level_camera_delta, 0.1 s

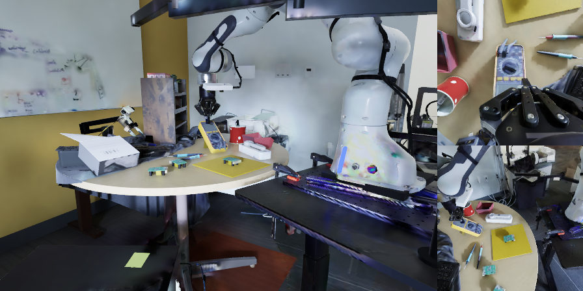R -52 162 1284, 0 100 0, -85 0 -52, 1. Camera 304, 0 21 98, 100 1 0

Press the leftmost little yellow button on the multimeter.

R502508497500500500499
